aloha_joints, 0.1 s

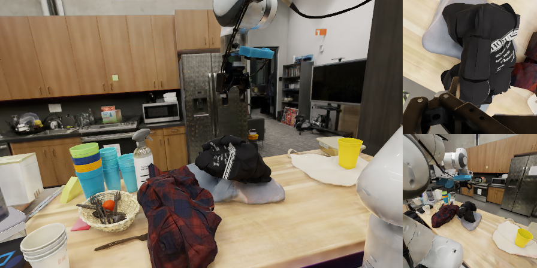R joints 16 -23 3 -117 2 97 -10, 420 155 342, 2 2 -100, -47 88 0, 89. Camera -210 433 418, 94 -23 -25, -25 -96 -7
[0.282, -0.394, 0.049, -2.038, 0.038, 1.696, -0.168, 1.00]

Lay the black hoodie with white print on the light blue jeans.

[0.282, -0.386, 0.052, -2.014, 0.033, 1.654, -0.162, 1.00]
